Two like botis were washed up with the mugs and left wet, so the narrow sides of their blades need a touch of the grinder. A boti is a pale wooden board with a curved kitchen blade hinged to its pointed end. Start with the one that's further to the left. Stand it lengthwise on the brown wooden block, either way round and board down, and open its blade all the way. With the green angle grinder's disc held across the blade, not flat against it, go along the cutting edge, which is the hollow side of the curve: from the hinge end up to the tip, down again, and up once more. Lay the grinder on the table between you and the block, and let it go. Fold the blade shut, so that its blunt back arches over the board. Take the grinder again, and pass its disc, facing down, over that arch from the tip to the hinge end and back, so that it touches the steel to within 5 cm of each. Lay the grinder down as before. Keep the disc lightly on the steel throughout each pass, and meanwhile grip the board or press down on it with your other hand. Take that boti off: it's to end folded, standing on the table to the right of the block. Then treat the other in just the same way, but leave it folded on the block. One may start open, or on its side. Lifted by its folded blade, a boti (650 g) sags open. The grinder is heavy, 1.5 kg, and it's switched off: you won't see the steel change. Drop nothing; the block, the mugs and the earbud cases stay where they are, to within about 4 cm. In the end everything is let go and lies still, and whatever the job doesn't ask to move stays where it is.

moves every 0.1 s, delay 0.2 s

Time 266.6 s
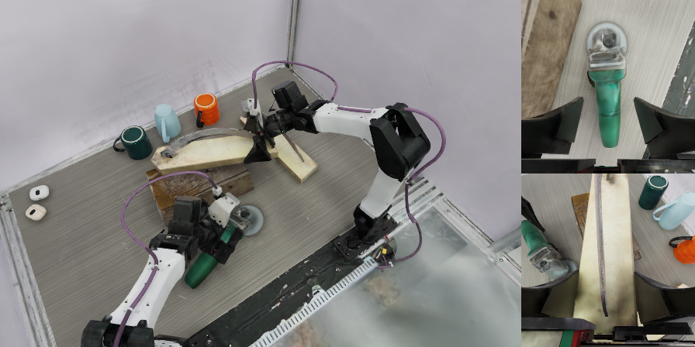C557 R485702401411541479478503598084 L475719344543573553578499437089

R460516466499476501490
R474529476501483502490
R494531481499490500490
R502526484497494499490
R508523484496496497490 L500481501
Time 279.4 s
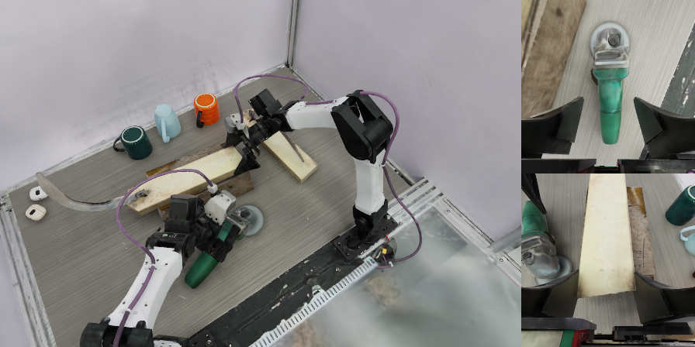C557 R478714399418538457454501589084 L474717345543573553580497440088

L501507495500503501500
L501505496
L501502497
L501499499
L501498500
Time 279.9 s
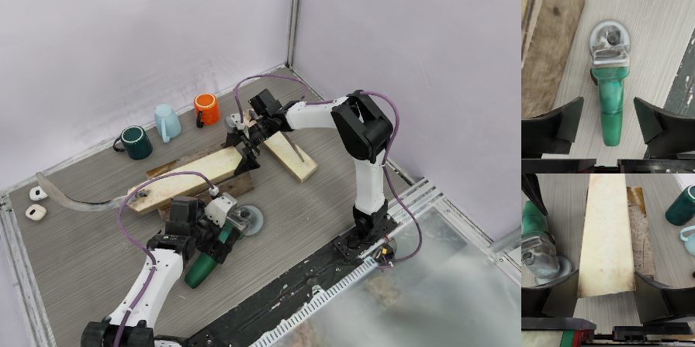C557 R478714399418538457454501589084 L474719344543573553579499438088

L501498500
L501498500
L501498500
L501498500
L501498500
L501498500
L501498500
L501498500
R500502500 L502513498500499500500
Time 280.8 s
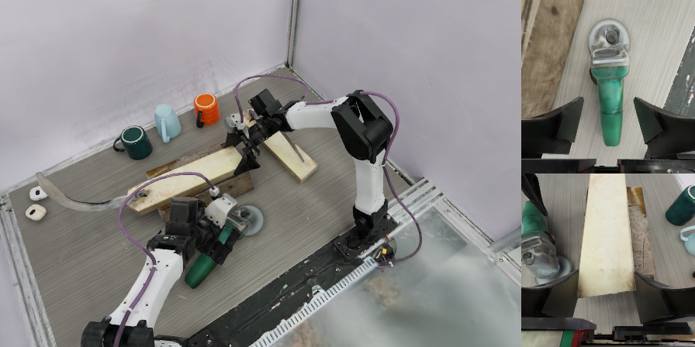C557 R478714399418538457454501589084 L474719344543573553578499438088

R500504500 L503529496500498500500
R500504500 L503543496
R500503500 L502550499
R500503500 L500542506500497501492
R500503500 L499533508501497501492
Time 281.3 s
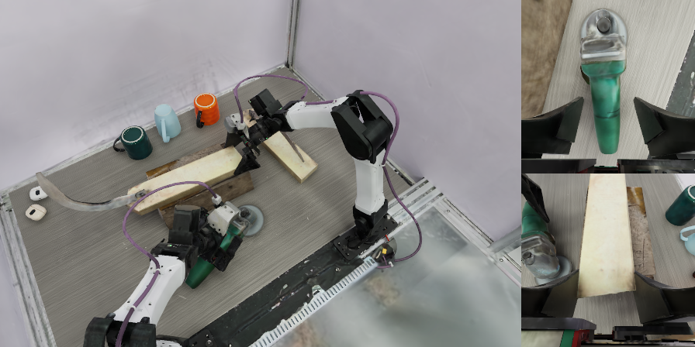C557 R478714399418538457454501589084 L475727341544573552577498437088

R500503500 L499517510503497501494
R501503500 L498508509503497501500
R501503500 L497505505501497501500
R500503500 L497506502499497501500
R500503500 L497508499498497501500
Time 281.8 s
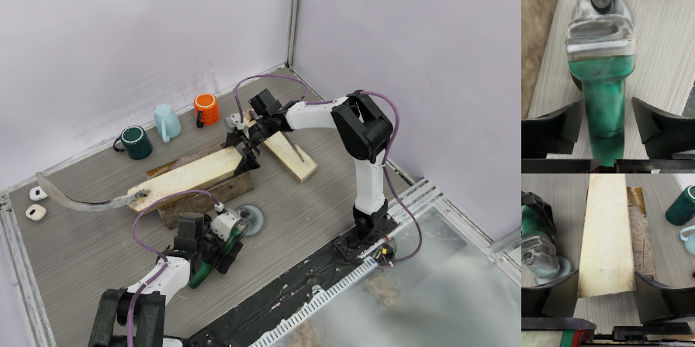C557 R478714399418538457454501589084 L475736343545572553577499437081

R500503500 L497509498497497501500
R500503500 L496508498497497502500
R500503500 L497507498498498502500
R501503500 L498503499
R501503500 L499502499
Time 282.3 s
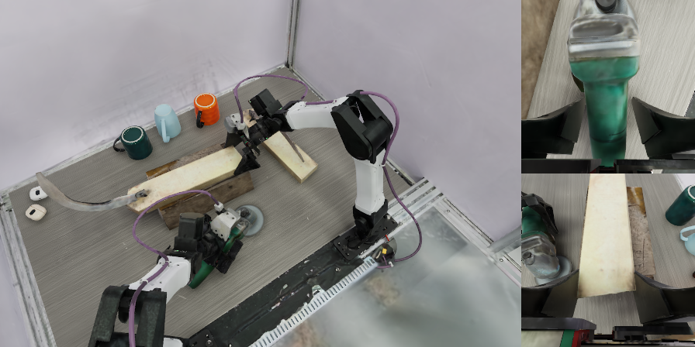C557 R478714399418538457454501589084 L475737343543572554578499438081

R501503500
R501503500
R500503500
R500503500 L501500500500500500460
R500503500 L501500500500500500460
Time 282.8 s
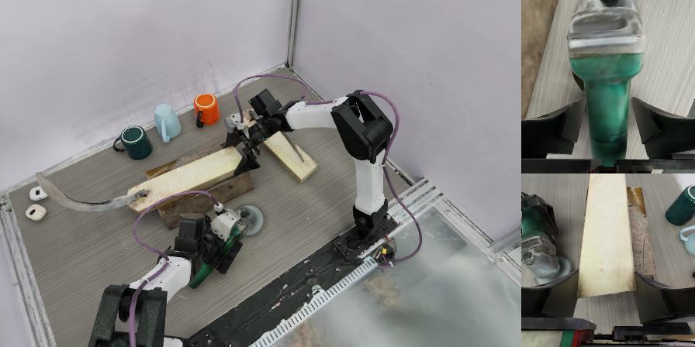C557 R478714399418538457454501589084 L475738343542573554579500439081

R501503500 L501500500500500500460
R501503500 L501500499500500499460
R501503500 L501500499499500499460
R500503500 L501500499499500499460
R500503500 L505485513507501497490
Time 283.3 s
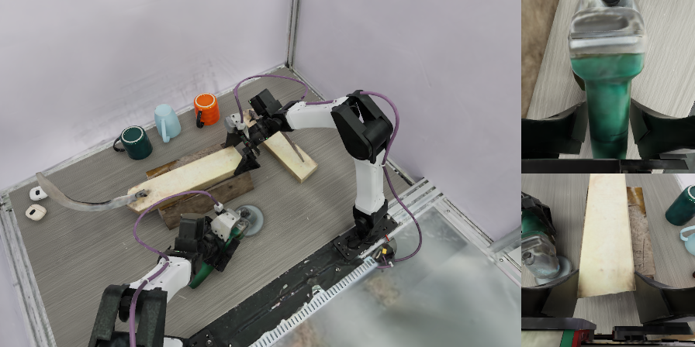C557 R478714399418538457454501589084 L474738343542573554579500439062

R500503500 L509471526514502495490
R500502500 L512453537521503493490
R500500500 L516435548528505491490
L517420551531505491490
L519404554534506490490
L510390542527498492490
L501377530520490494490
L493366522516483497490
L487364518514479498490
L483370512511476499490
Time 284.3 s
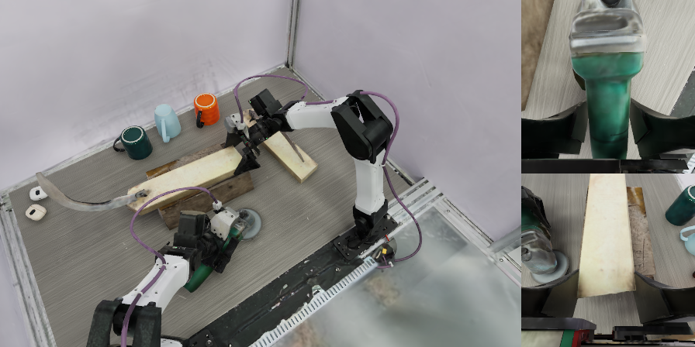C557 R478714399418538457454501589084 L474734339539578549581496442062

L480382503507475500490
L477391493502473502490
L476397486500473502490
L483415495506480501490
L491437506512488499490
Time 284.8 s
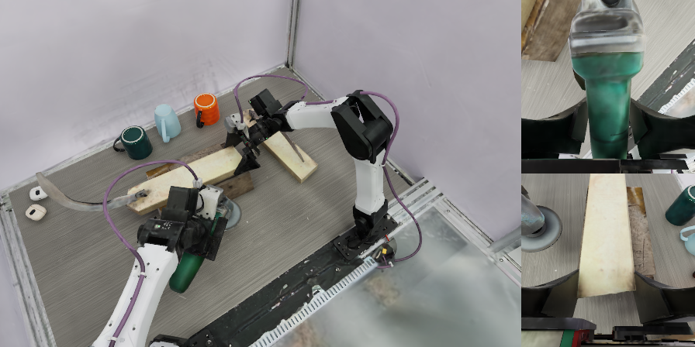C557 R478714399418538457454501589084 L465703332516589543595497470062

L496457515515494498490
L498463519517497498490
L500461524519498498490
L501459529522499498490
L501459530523499498490
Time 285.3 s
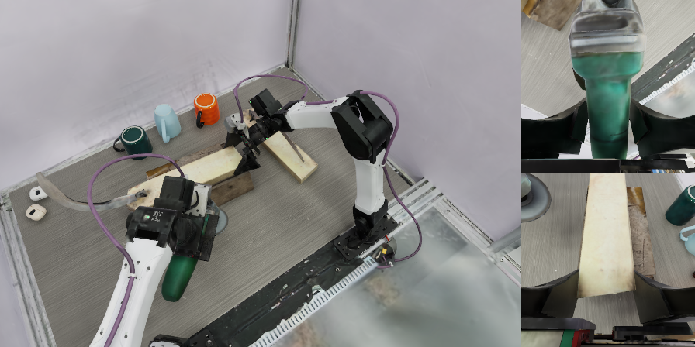C557 R478714399418538457454501589084 L462694325508594534598498482062

L502461529522499497490
L502468525519499498490
L502476520515500498490
L501485515510500499490
L501494512506500499490
